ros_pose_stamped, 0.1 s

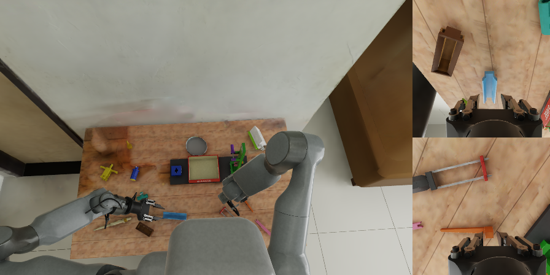R 356 -200 25, 14 -21 -97, 84 54 0, 27. L 270 166 73, -7 -68 -73, 100 -10 0, 42. Camera 48 -18 1272, 44 -2 -90, -4 -100 0
right_pose: {position: {x: 0.3558, y: -0.1998, z: 0.0250}, orientation: {x: 0.478, y: 0.869, z: -0.060, w: 0.114}}
right_gripper: {position: 0.0274}
left_pose: {position: {x: 0.2701, y: 0.1659, z: 0.0733}, orientation: {x: 0.688, y: 0.625, z: -0.274, w: 0.248}}
left_gripper: {position: 0.0419}

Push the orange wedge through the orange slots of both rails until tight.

right_pose: {position: {x: 0.3558, y: -0.2002, z: 0.0248}, orientation: {x: 0.478, y: 0.869, z: -0.060, w: 0.114}}
right_gripper: {position: 0.0272}
left_pose: {position: {x: 0.2701, y: 0.1659, z: 0.0733}, orientation: {x: 0.688, y: 0.624, z: -0.275, w: 0.248}}
left_gripper: {position: 0.0408}
